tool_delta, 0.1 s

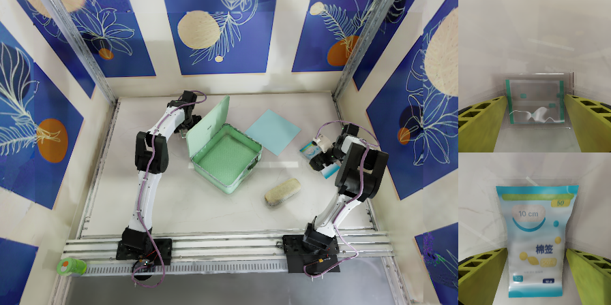R 386 960 523, -18 93 31, 80 -5 59, 84. L -217 964 703, -8 94 32, 97 0 23, 83. Camera 971, -2 86 50, 100 2 0

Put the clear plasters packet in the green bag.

R496492494503497502459 L492499507500497501460
